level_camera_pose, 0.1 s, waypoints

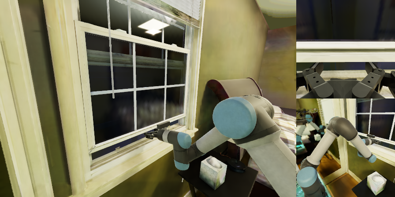R 15 397 774, -63 21 75, 77 0 64, 84. Camera 718, 0 20 98, 100 0 0
R504599444437521575577500564084

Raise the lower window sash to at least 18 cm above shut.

R504592444438522576577500563085
